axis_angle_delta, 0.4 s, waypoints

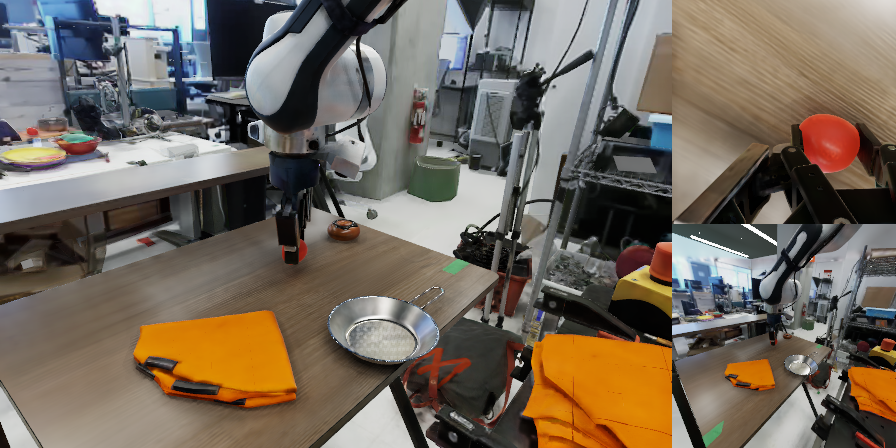R 723 -43 31, 0 -3 -100, -58 81 -3, 43. Camera 254 395 341, 61 -70 -38, -74 -67 5

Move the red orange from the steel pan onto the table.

position: 0.7 0.3 -1.0; rotation: 0.75 0.11 0.65 2.3; gripper: 0.2
